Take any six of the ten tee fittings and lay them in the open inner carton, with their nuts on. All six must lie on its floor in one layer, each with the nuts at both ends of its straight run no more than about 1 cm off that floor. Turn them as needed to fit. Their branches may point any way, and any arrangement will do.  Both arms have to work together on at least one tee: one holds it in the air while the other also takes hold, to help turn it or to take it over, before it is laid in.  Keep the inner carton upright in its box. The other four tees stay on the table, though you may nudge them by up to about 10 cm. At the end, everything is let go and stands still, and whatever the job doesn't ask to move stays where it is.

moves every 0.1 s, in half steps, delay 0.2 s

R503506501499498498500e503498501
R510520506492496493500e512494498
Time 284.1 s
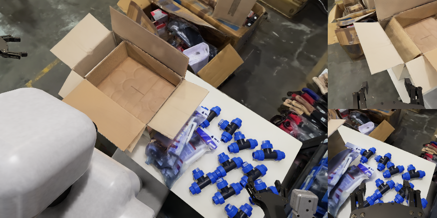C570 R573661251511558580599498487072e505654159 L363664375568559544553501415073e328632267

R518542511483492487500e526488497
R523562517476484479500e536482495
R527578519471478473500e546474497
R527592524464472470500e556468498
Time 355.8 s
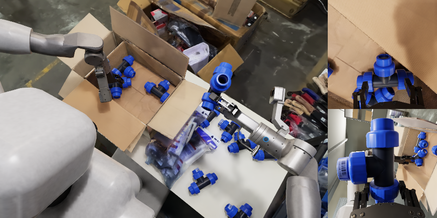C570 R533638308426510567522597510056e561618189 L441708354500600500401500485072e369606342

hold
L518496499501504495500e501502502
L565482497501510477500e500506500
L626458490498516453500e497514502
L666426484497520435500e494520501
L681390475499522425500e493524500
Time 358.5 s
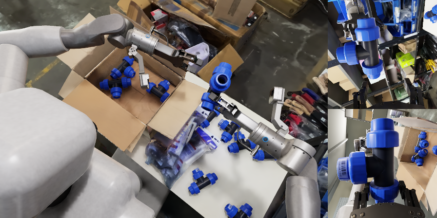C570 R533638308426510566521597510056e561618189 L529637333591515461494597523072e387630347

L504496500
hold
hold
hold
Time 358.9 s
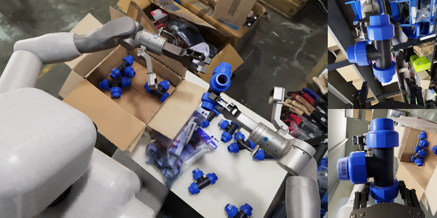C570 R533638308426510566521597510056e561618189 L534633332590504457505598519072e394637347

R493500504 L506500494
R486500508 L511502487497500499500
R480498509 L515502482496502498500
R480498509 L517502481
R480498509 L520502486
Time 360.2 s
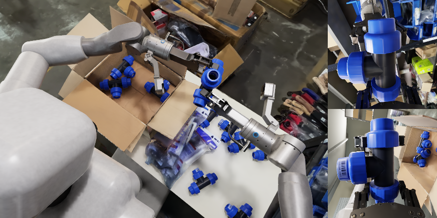C570 R527638311426509566521597510056e562619190 L539633328590502456506598517055e399639347

R500502500498500501517
R500502500498500501517
R500502500500500500514
hold
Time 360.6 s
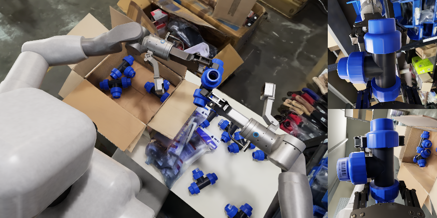C570 R527637311426509566521597510068e562619190 L539634327590502456506598517055e399639347

hold
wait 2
R504496495 L496492505
R511488491 L492488509
R515484489 L488486511
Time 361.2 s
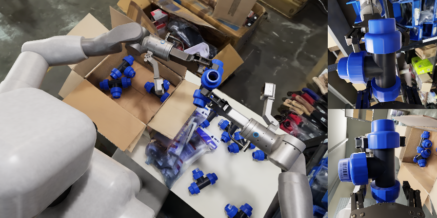C570 R527638311426509566521597510071e562619190 L539634328590502456506598517055e398639347

R515480489 L488486511
R515478489 L488486511
R515478489 L488484511
R515478489 L486484512
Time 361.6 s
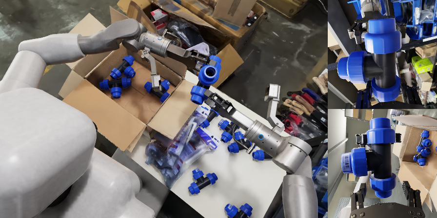C570 R530635309426510566521597509071e561618189 L536631330590502456506598517055e396638347

R515480489 L486484512
R509486492 L492490507
R503492498 L498496501
R500494500
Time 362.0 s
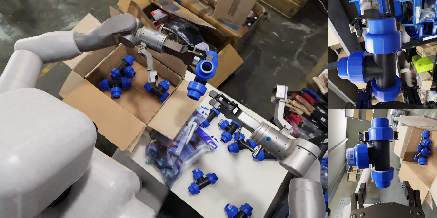C570 R532633307426510566521597509071e560617188 L534629332590502456506598517055e395637347

R500496500
R499496498
R499496498
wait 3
L498512504501498506490e494492501
L486548520507490521490e477474504
L465596543514480540490e452452504
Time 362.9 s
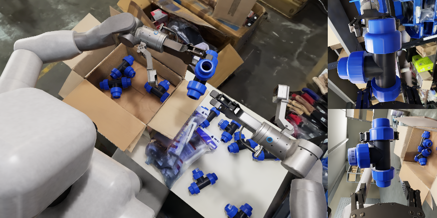C570 R532632307426509566521597510071e560617187 L534629332590503456505598517055e393635347

L430634567517472557490e434434501
L392654585514464568490e420426493
L355658592507458572490e411430482
L329648579500458569490e412440472
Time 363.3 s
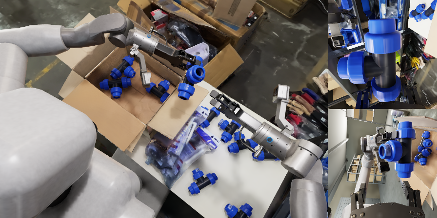C570 R532632307426509566521597510071e560617187 L524651343589536473470593523055e384626347

L325624556494460561490e420452469
L351590530490468547490e437468469
L407550511493480527490e461482481
L463518503497492511490e483492491
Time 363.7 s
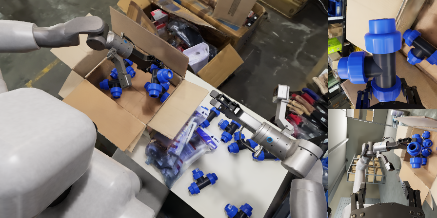C570 R532632307426509566521597510071e560617187 L490680357567574495427568506055e369615343

L491504500
hold
hold
hold
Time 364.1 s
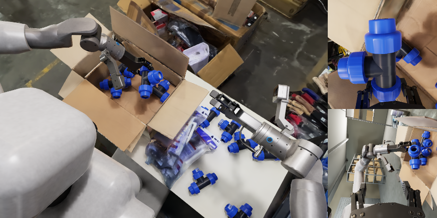C570 R532632307426509566521597510071e560617187 L482684358561579497421561500055e366613341

L500516500500498507490e513498506
L500550493500494528490e550494522
L498584476499490551490e596490539
L490598455498488565490e629490541
L477588439497488568490e640492531
L473564437500490560490e625496516
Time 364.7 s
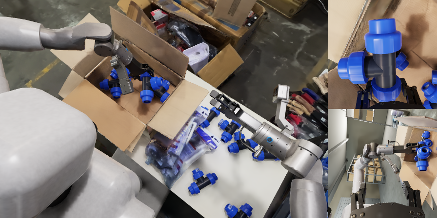C570 R532632307426509566521597510071e560617187 L481696355539592500408539494055e377612345

L480536456501494538490e584498505
L492514482500498516490e535500501
L497504499
hold
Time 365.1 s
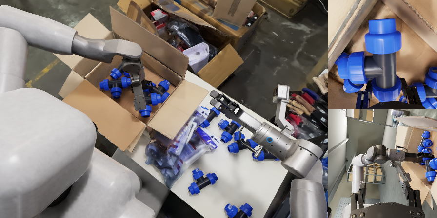C570 R532632307426509566521597510071e560617187 L476707345505600500401505488055e398611349

hold
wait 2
R502508503e501502502
R505530509494504497500e502502503
R511564515486508492500e502504503
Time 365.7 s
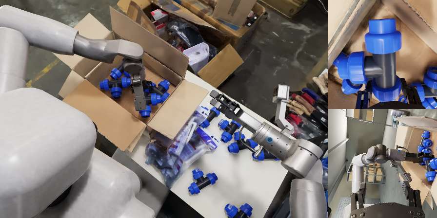C570 R532632307426509566521597510071e560617187 L476707345504600500401504487055e399611349

R513594518480512486500e503506505
R517622518476514482500e504508507
R518646511470516480500e505510509
R522666501465518479500e504512511
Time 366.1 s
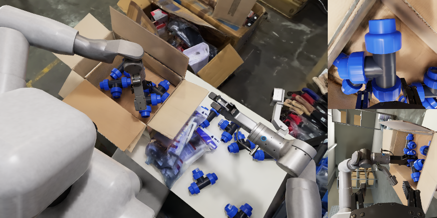C570 R535646310432522570530595498071e561617188 L476707345504600500401504487055e399611349

R525682488459518477500e504514511
R529690470456520475500e505516513
R531690453453520474500e504516511
R528686431448518474500e505516513
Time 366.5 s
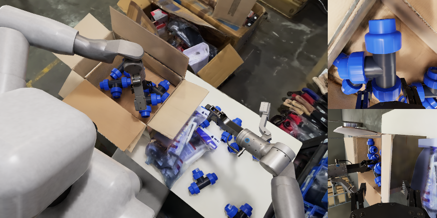C570 R542679310449551569544585470071e561620190 L476707345504600500401504487055e399611349

R527678413448516474500e505516513
R525664398448516474500e504516511
R520646385448514474500e501518511
R513626377450512478500e500516509
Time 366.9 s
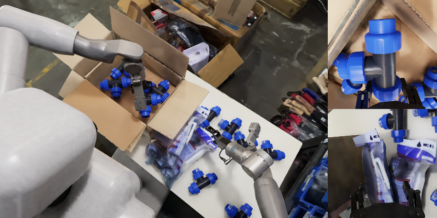C570 R550716295471582550552557437071e562623192 L476707345504600500401504487055e399611349

R510604377453512478500e500516509
R509584382457510481500e502514508
R504564394462506485500e501512506
R501546409468506488500e500510504
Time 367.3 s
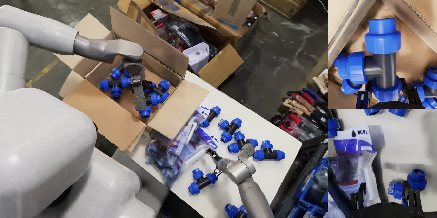C570 R555740272492597521552522418071e562626194 L476707345504600500401504487055e399611349

R500532431477504492500e499508503
R494520457486502496500e501504502
R495510480495500499500e501502502
R497504495
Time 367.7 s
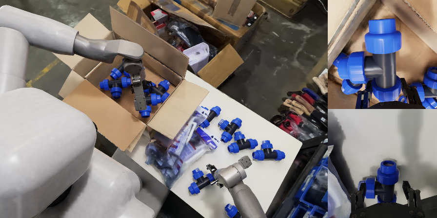C570 R556748256500600502550502413071e563627195 L476707345504600500401504487055e399611349

hold
hold
R498502497
R498502497
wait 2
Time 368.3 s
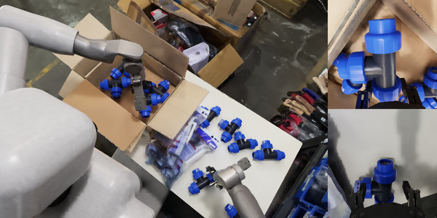C570 R555748254500600501550500413071e563628195 L476707345504600500401504487055e399611349

hold
R501506497500502500500 L501502490
R501512497500504500500 L505506481499502503490
R501516497500506500500 L504514479
R500518496 L504520486e524484498
R498518497498504501500 L501524495e523482496
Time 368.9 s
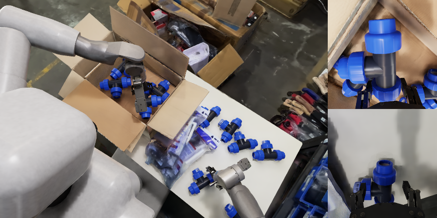C570 R556750254500600501549500413071e563628195 L477708343503600500401503488055e400611349

R500518496 L498524504
R498516497 L497524502
R500516496 L499526498
R499518498 L500528500
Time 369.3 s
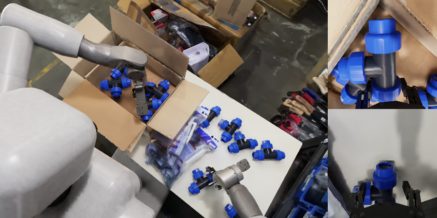C570 R556753254500600500547500412071e563630197 L477712342503600500401503488055e404610349

R501518497 L500528500e515502498
R499516498 L497528499e515500498
R501516497 L498526501
R499518498e494518497 L498526501
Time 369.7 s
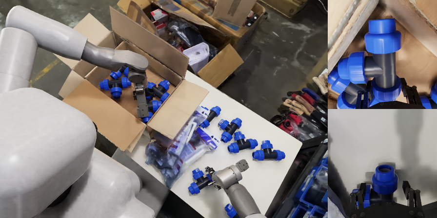C570 R556756254500600500547500412071e563632198 L477718342503600500401503488055e406612349

R498518497e494518497 L499528498
R498516497 L499522498
R499516498 L499514498
R500510500500502500460 L499508498498502501514
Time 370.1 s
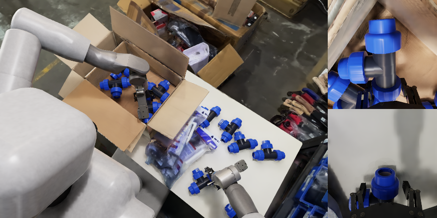C570 R556759254500600500547500412071e562635198 L477723342502600500401502488055e407613349

R499504498500502500460 L500504500498502501509
R501502497500502500460 L498502501500500500507
R499502498500500500460
R499500498500500500460
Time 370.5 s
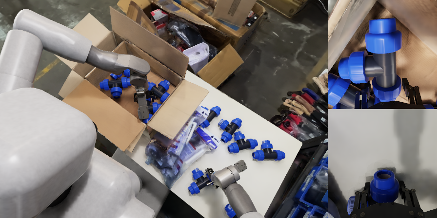C570 R556761254500600500546500411055e562636199 L477724342502600500401502488063e408614349

R499500498500500500460
R499492498 L497492499
R499482498 L497482499
R502474499 L501474502
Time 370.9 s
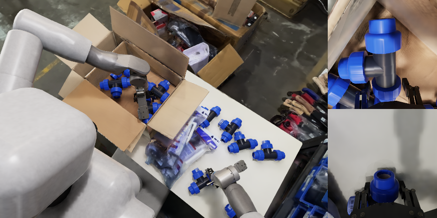C570 R555761254500600500546500411055e562635199 L477724342502600500401502488063e408614349

R503470505 L503474501
R504470507 L501474502
R504470507 L501474502
R503470505 L501474502
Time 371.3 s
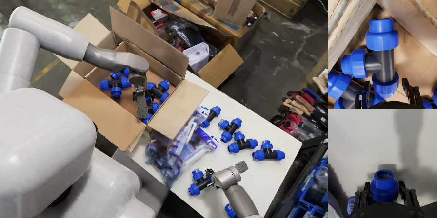C570 R555756253500600500546500411055e562633197 L477720341502600500401502489063e407612349

R503470505 L500474500
R503472505 L500474500500500500509
R504470507 L501474502500500500509
R503470505 L501474502500500500506e501474495
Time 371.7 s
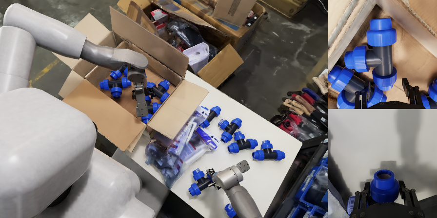C570 R555751253500600500546500411055e562630195 L476715342502600500401502488064e405609348

R503470505 L501474502e501472495
R503472505 L502474503
R504470507 L500476500
R503480505 L500484500
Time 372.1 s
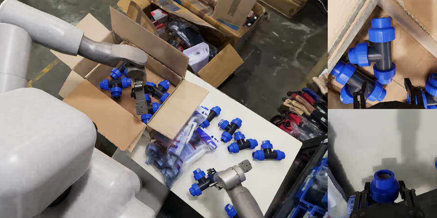C570 R555746253500600500546500411055e562627193 L477710342502600499401502488071e405605348

R503490505 L502492499
R502496503
R503496505
R503496505
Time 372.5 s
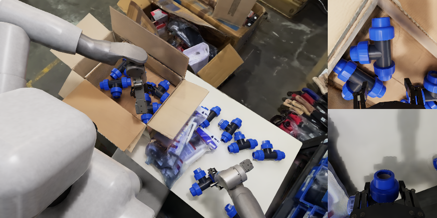C570 R555744253500600500546500411055e562626192 L477708342502600500401502488071e404604348

R502498503
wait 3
R502498503503500501490e499498498
R511492512509500500490e497492490
R522484522519500496490e494482481
